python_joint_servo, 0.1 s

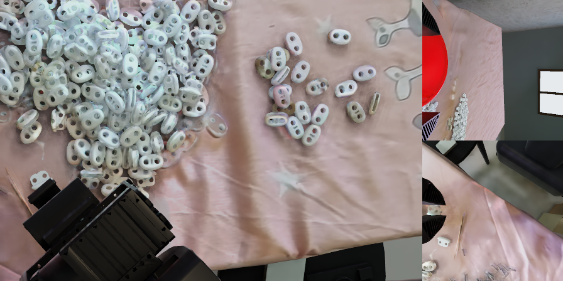R joints -69 -40 90 -124 23 50 87, 364 -84 40, 0 1 -100, 83 55 1, 13. L joints 1 8 9 -156 16 76 -3, 480 223 242, 95 -15 -26, -16 -99 1, 94. Camera 439 -60 858, -2 -19 -98, -14 -97 19
right.servo_j([-1.205, -0.698, 1.567, -2.160, 0.394, 0.875, 1.511])
right.gripper.move(0.013)
left.servo_j([0.012, 0.140, 0.159, -2.725, 0.273, 1.325, -0.061])
left.gripper.move(0.094)

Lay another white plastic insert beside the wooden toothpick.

right.servo_j([-1.244, -0.658, 1.605, -2.117, 0.344, 0.878, 1.467])
right.gripper.move(0.000)
